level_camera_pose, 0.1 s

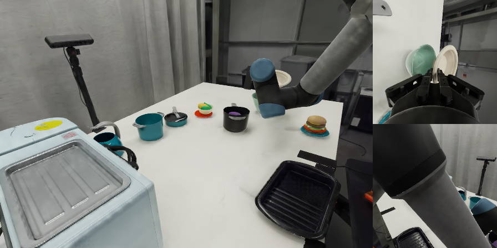R 365 273 866, 44 44 78, 23 -90 38, 13. Camera 430, -2 46 89, 100 5 0
R591568467544544578523410538013

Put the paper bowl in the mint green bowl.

R592569467545545577522411539013
